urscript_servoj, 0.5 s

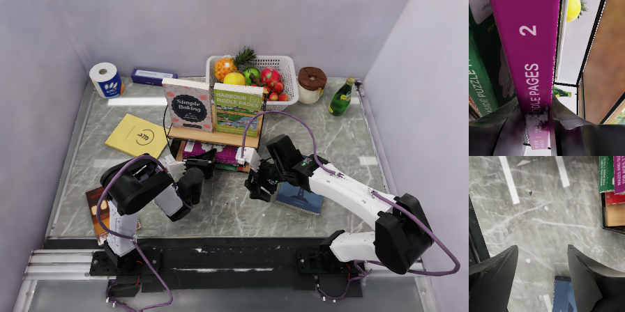R joints 37 74 47 -28 -26 -29, 205 -78 117, 14 66 -74, 97 -25 -4, 59. L joints -47 112 26 72 -38 -97, 341 57 87, 97 -13 -19, 18 -4 98, 24. Camera -185 2 969, 51 -2 -86, -1 -100 2
servoj([0.6454, 1.2997, 0.8145, -0.4954, -0.4617, -0.5051]) # right
rq_move(86) # right
servoj([-0.8269, 1.9579, 0.4601, 1.2621, -0.6703, -1.6864]) # left
rq_move(187) # left

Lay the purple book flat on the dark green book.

rq_move(85) # right
servoj([-0.8018, 1.7385, 0.5460, 0.7052, -0.6030, -1.8184]) # left
rq_move(133) # left
